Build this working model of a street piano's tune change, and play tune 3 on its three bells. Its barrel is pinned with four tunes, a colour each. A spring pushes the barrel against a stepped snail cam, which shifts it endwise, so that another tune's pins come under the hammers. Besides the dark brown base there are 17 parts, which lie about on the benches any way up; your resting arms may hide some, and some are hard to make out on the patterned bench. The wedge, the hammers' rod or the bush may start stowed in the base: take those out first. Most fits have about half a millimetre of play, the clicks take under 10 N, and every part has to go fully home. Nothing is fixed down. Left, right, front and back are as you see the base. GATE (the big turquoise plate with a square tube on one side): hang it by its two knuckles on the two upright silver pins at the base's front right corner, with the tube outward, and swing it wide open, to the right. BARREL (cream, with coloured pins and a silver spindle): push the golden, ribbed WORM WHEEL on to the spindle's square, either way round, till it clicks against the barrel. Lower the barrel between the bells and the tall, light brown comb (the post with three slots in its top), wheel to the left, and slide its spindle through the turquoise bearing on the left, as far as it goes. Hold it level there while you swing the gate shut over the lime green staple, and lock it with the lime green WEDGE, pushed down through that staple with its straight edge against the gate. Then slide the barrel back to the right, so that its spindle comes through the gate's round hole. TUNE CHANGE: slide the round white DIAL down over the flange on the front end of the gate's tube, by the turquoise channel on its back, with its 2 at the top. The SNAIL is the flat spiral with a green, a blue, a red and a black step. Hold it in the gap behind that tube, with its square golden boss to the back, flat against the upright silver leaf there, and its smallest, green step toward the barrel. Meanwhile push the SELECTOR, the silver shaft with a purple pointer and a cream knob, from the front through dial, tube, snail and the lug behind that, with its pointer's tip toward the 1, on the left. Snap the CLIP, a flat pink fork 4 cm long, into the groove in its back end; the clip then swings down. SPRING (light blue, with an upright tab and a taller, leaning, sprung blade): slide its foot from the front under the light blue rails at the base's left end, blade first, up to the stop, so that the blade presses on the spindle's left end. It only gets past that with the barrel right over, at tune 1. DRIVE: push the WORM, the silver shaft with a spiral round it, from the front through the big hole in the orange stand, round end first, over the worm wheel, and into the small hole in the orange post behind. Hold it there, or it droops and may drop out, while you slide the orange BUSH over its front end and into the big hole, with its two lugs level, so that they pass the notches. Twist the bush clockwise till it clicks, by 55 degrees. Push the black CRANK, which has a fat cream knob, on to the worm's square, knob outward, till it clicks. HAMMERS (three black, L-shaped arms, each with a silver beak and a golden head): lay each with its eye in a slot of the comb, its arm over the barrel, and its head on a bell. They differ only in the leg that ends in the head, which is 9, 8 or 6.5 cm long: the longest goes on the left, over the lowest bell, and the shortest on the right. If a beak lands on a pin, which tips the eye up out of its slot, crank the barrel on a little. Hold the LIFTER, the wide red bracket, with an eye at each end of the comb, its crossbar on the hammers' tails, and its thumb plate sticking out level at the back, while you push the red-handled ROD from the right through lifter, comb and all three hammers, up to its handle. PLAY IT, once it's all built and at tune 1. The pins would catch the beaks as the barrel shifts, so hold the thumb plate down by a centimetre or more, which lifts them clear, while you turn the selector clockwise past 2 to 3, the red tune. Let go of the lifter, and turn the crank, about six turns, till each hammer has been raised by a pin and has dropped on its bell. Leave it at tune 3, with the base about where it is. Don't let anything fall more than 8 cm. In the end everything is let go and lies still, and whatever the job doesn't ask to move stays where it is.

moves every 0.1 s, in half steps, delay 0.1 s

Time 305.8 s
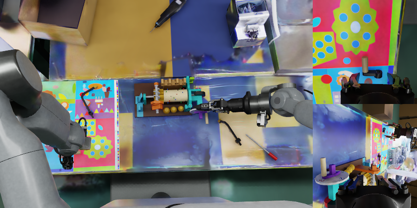C575 R535746312414550507450414495029e637641256 L412782266475596488506489401069e423624294

L498512502
L500508502
L500504504500498500460
L502502504500498500460
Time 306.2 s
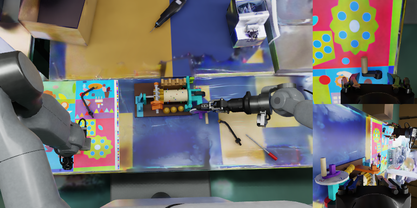C575 R535746312414550507449414495029e637641256 L411784266475596488506489401063e423626294

L502500504502500500460
L502500504502500500460
L504500502500500498460
L502500502500500498460
